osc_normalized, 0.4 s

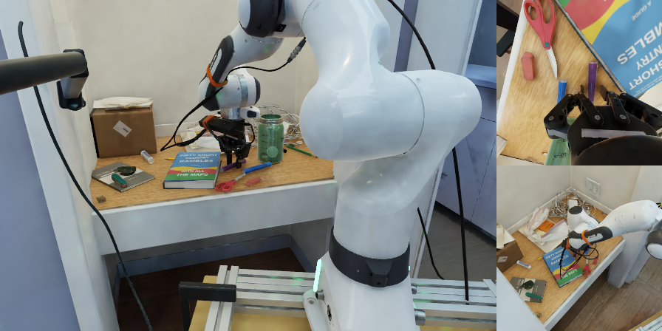R 641 306 16, 0 0 -100, 59 81 0, 43. Camera -465 144 482, 92 9 -39, 10 -99 0

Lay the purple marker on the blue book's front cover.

[-0.004, 0.001, 0.002, 0.004, 0.000, 0.003, 1.00]
